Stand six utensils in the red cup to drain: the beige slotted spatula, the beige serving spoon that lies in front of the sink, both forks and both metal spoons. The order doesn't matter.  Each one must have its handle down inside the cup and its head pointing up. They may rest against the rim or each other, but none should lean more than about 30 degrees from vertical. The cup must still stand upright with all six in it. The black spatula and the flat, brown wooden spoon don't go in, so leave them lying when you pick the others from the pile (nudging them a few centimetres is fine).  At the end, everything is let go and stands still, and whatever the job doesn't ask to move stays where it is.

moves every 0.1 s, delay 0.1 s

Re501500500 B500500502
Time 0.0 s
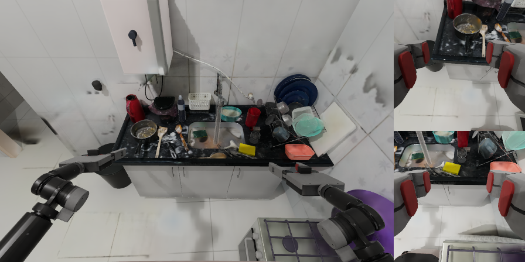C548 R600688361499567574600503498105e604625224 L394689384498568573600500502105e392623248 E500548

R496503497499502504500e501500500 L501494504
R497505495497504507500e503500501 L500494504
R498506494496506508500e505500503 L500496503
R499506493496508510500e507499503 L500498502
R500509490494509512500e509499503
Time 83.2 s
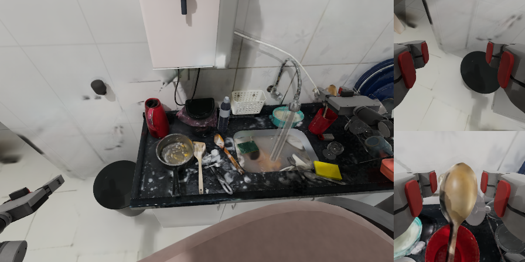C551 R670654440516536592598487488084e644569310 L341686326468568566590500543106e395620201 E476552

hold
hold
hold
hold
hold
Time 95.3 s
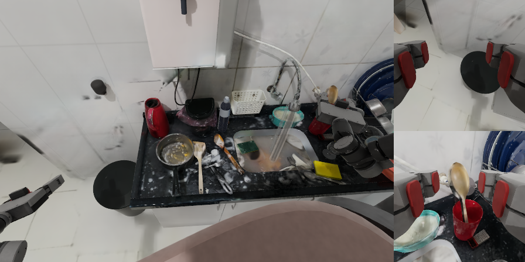C551 R659646414547530583587500450077e645570308 L341686326468568566590500544106e395620201 E476552

hold
hold
hold
hold
hold
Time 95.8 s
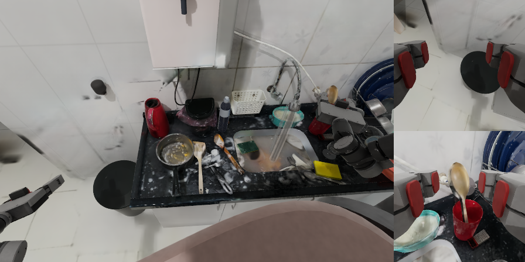C551 R659646414547530583587500450078e645570308 L341686326468568566590500544106e395620201 E476552

hold
hold
hold
hold
hold
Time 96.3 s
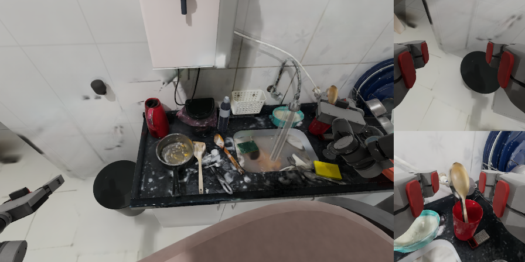C551 R659646414547530583587500450078e645570308 L341686326468568566590500544106e395620201 E476552

hold
hold
hold
hold
hold
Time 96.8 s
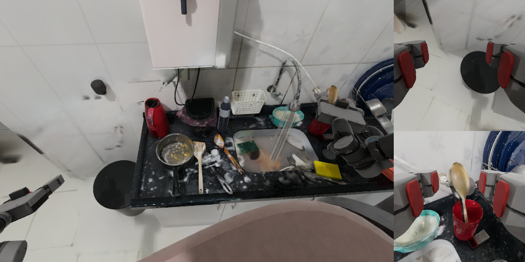C551 R659646414547530583587500450078e645570308 L341686326468568566590500544106e395620201 E476552

hold
hold
hold
hold
hold
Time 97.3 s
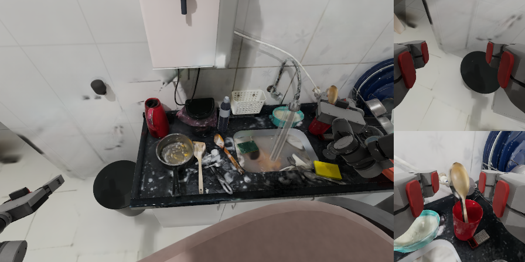C551 R659646414547530583587500450077e645570308 L341686326468568566590500544106e395620201 E476552

hold
hold
hold
hold
hold
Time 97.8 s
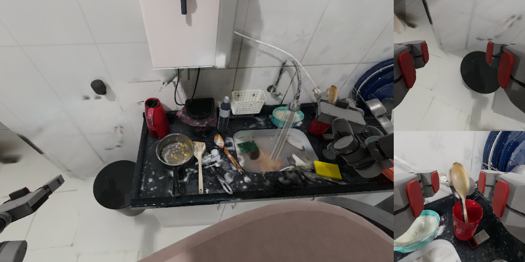C551 R659646414547530583587500450077e645570308 L341686326468568566590500544106e395620201 E476552

hold
hold
hold
hold
hold
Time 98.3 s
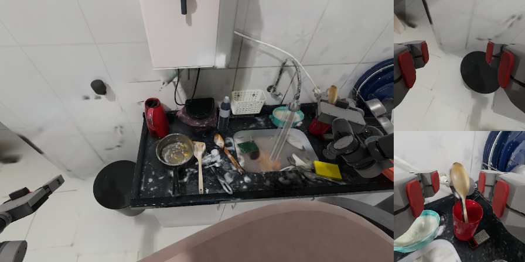C551 R659646414547530583587500450077e645570308 L341686326468568566590500544106e395620201 E476552

hold
hold
hold
hold
hold
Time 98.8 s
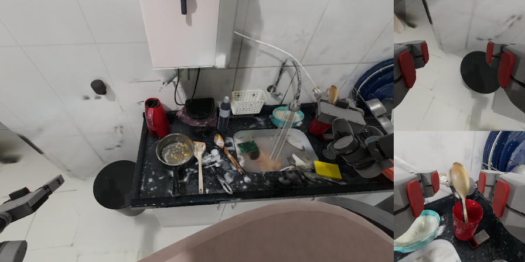C551 R659646414547530583587500450077e645570308 L341686326468568566590500544106e395620201 E476552

hold
hold
hold
hold
hold
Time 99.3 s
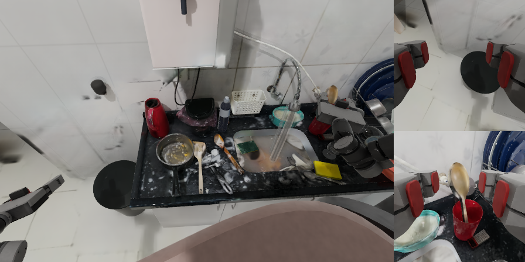C551 R659646414547530583587500450078e645570308 L341686326468568566590500544106e395620201 E476552

hold
hold
hold
hold
hold
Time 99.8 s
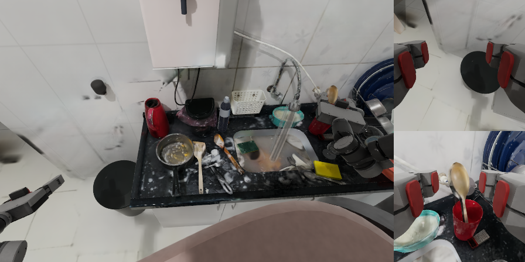C551 R659646414547530583587500450078e645570308 L341686326468568566590500544106e395620201 E476552

hold
hold
hold
hold
hold
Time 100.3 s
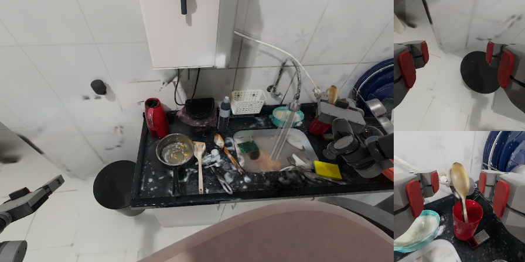C551 R659646414547530583587500450077e645570308 L341686326468568566590500544106e395620201 E476552

hold
hold
hold
hold
hold
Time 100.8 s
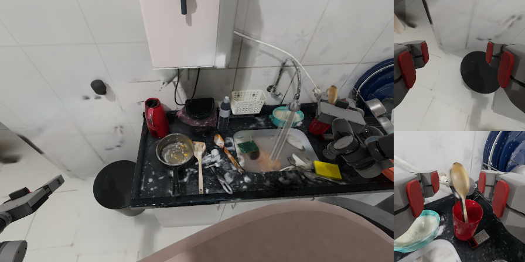C551 R659646414547530583587500450077e645570308 L341686326468568566590500544106e395620201 E476552

hold
hold
hold
hold
hold
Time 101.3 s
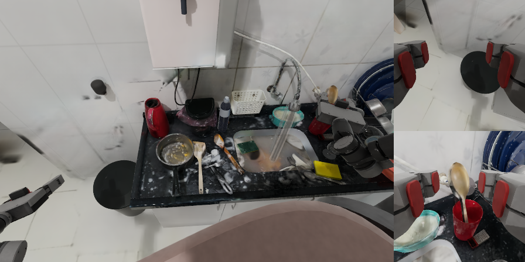C551 R659646414547530583587500450077e645570308 L341686326468568566590500544106e395620201 E476552

hold
hold
hold
hold
hold
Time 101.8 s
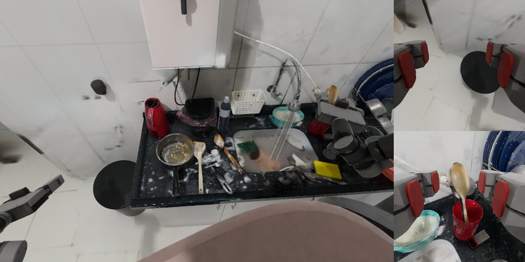C551 R659646414547530583587500450077e645570308 L341686326468568566590500544106e395620201 E476552

hold
hold
hold
hold
hold
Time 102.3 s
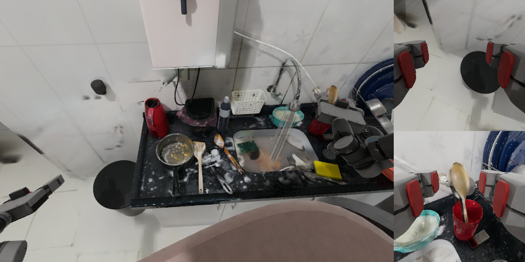C551 R659646414547530583587500450078e645570308 L341686326468568566590500544106e395620201 E476552

hold
hold
hold
hold
hold
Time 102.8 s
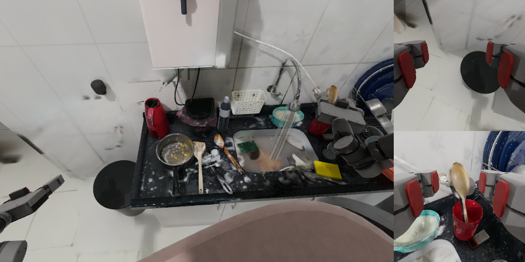C551 R659646414547530583587500450078e645570308 L341686326468568566590500544106e395620201 E476552

hold
hold
hold
hold
hold
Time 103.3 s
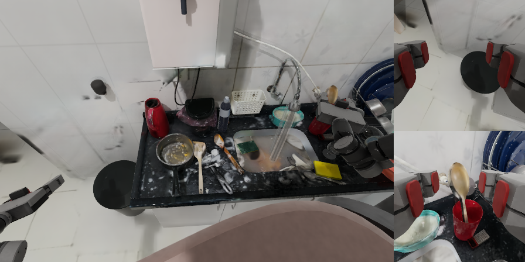C551 R659646414547530583587500450077e645570308 L341686326468568566590500544106e395620201 E476552

hold
hold
hold
hold
hold
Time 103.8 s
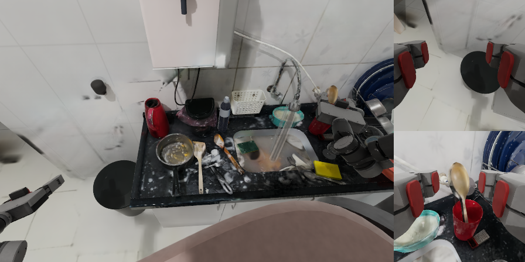C551 R659646414547530583587500450077e645570308 L341686326468568566590500544106e395620201 E476552

hold
R493500493499501501500
R487501486498501502500
R477508477496503505500
R469514469494505507500
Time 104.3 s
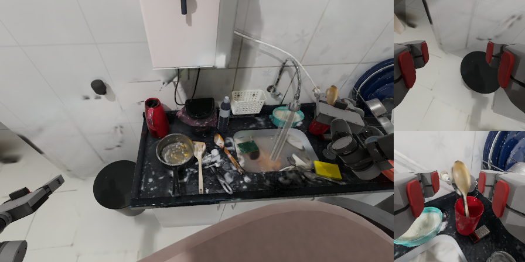C551 R655647410548533581586500449077e645572307 L341686326468568566590500544106e395620201 E476552

R461519462494505510500
R456521457493506511500
R454522455492507511500
R453522456492507511500
R452521457492507512500
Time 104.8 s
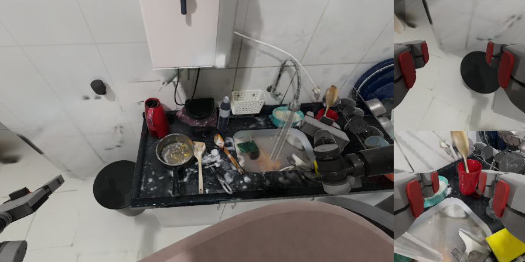C551 R635657387550552569579506438078e639590301 L341686326468568566590500544106e395620201 E476552

R450520459492506512500
R446517463491506512500
R442514467491507512500e441542491
R438511474491507513496e431536493
R435509476490508514500
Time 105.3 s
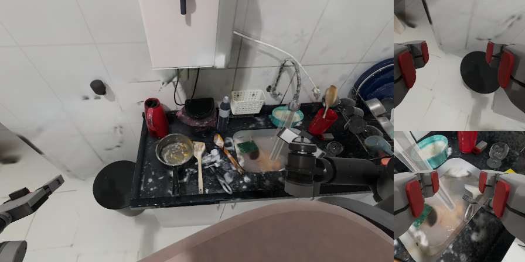C551 R607666366545572553568510427076e615611299 L341686325468568566590500544106e395620201 E476552

R433503484490508513500
R432500490491508513500
R432498494491508513500
R432497496490508513500e441484512
R432496496490508513496e447480511
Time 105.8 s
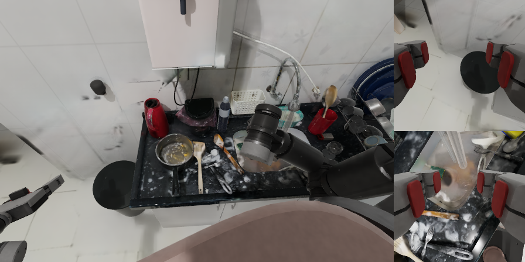C551 R572668359532590531553510416072e581612305 L340686325468568566590500544106e395620201 E476552

R431496495490508513495
R433496495491507512500
R434496495491507512500
R435496495490508513496
R436495496490508512500
